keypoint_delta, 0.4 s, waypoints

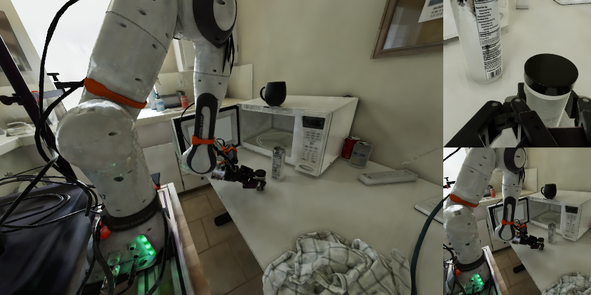R 137 419 547, 94 34 -1, -1 0 -100, 44. Camera 468, -4 42 91, 100 9 0

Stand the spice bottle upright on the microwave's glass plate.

R492470499500499460501499540
